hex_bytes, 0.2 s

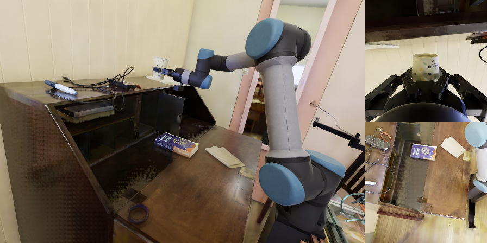R -120 99 1070, -93 -5 36, -35 -9 -93, 71. Camera 433, 5 33 94, 99 -16 0

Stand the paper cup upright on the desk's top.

80D7F18087F48017D92A2
